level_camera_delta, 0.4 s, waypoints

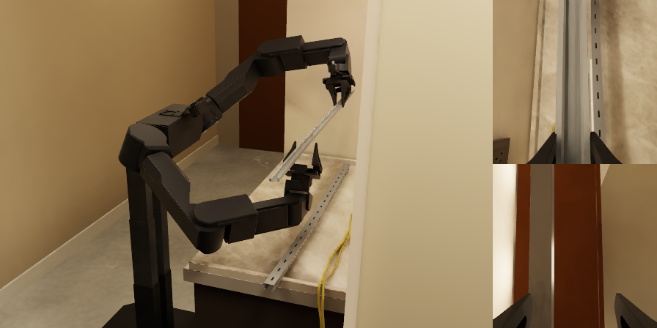R 174 516 1567, 15 -85 50, -94 3 33, 60. L 316 464 1870, -6 77 -64, -92 20 33, 23. Base. Camera 805, 0 34 94, 100 0 0

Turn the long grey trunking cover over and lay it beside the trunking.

R519502503499500499499 L499501501500500500477 B500500500
